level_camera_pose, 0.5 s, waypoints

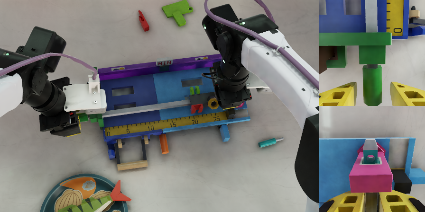R 178 786 372, 8 100 2, 18 0 -98, 10. L -148 782 317, 31 95 4, 16 -1 -99, 35. Camera 859, 4 91 41, 100 -4 0
R545696343508600502518500402010 L463695329531595504516499401035

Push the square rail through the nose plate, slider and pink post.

R546696343516599502516500401008 L463695329531595504516499401036
